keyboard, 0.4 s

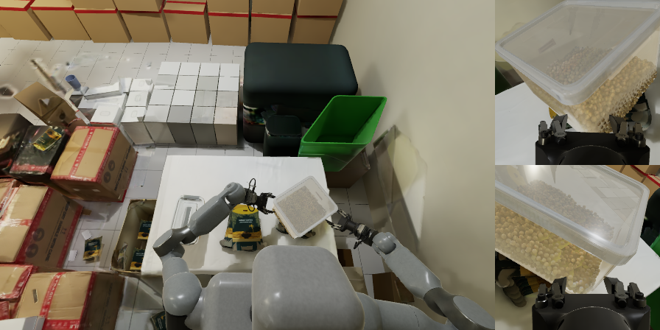R 445 1179 349, -50 63 59, 51 -34 79, 60. L 171 1175 395, 77 63 2, -23 31 -92, 67. Camera 1307, 1 88 48, 100 -2 0

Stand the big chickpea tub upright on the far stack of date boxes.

R> d7 f20 s3 x5 L> a1 f21 w1 x7
